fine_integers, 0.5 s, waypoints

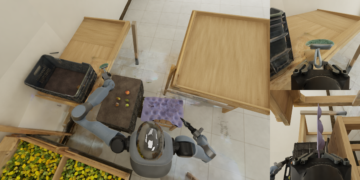R 296 -345 80, 74 67 0, -2 2 -100, 5. L 696 481 441, 75 39 -53, 46 -89 0, 26. Camera -1 -1 1552, 40 12 -91, 5 -99 -11
29576,-34513,7991,-14592,6695,-6297,508,69571,48107,44131,-24867,-6076,-13771,2639

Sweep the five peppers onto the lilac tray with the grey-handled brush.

29951,-34348,8969,-14320,6555,-6382,87,69550,48251,44530,-24861,-6204,-13800,0
